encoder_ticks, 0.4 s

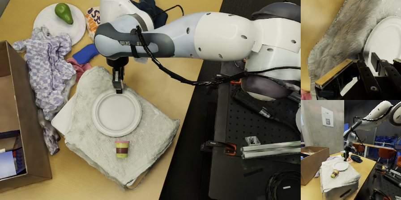R joints 8 55 -23 -76 51 108 -43, 697 21 182, -9 52 -85, -15 84 52, 22. Camera 513 372 1274, 6 -29 -96, -98 -19 0
2138,2670,1791,1183,2630,3274,1558,22

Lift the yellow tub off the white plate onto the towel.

2133,2683,1796,1196,2640,3281,1558,22
